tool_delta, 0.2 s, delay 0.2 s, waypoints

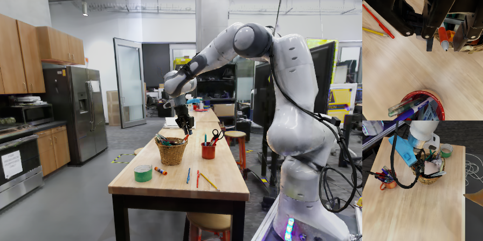R 39 255 1010, 29 96 -1, -64 19 74, 34. Camera 419, 0 18 98, 100 1 0

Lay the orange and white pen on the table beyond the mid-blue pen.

R499505507500500502501
